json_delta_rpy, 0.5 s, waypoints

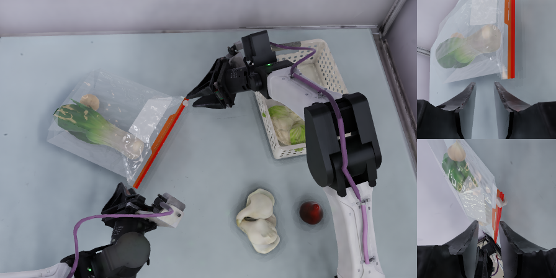R 481 -10 72, 19 85 -49, -26 -44 -86, 25. L 243 134 94, 97 -9 -22, -23 -62 -75, 21. Camera -8 -25 809, 45 -2 -89, -4 -100 0

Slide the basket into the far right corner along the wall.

{"right": {"position": {"x": -53.0, "y": -81.6, "z": 94.3}, "rotation": {"roll": -6.9, "pitch": -15.7, "yaw": 15.8}, "grip": 0.31}, "left": {"position": {"x": -13.0, "y": -0.5, "z": 101.4}, "rotation": {"roll": 0.9, "pitch": 1.2, "yaw": 0.1}, "grip": 0.48}}
